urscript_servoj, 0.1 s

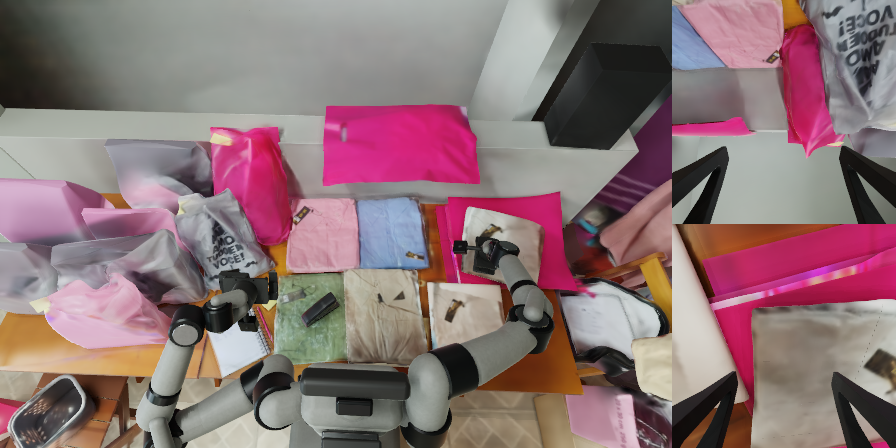R joints -64 57 -75 -65 5 6 -51, 489 -430 90, 17 -3 -99, 97 -17 17, 75. L joints 50 75 127 -139 13 -66 -75, 277 250 381, 78 -1 -62, -1 100 -2, 89. Camera -100 22 1246, 52 3 -85, 5 -100 -1
servoj([-1.1214, 0.9893, -1.3130, -1.1299, 0.0888, 0.1088, -0.8904]) # right
rq_move(42) # right
servoj([0.8665, 1.3003, 2.2100, -2.4292, 0.2226, -1.1590, -1.3045]) # left
rq_move(2) # left

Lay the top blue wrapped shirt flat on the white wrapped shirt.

servoj([-1.1596, 0.9815, -1.3469, -1.1993, 0.1019, 0.1648, -0.8998]) # right
rq_move(37) # right
